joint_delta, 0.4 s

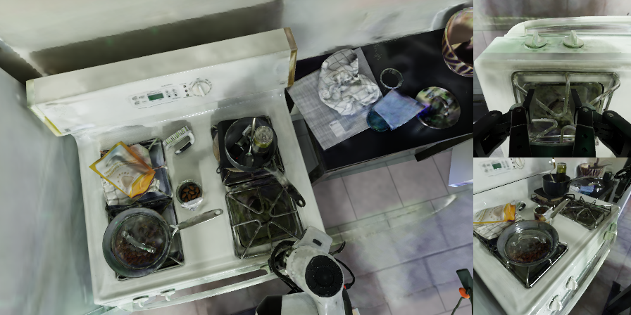R joints -4 -29 -8 -153 -4 130 -6, 389 -76 119, 9 1 -100, 5 100 1, 45. Camera 458 55 1062, 26 -7 -96, -28 -96 0

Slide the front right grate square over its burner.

R511529519452506648532501
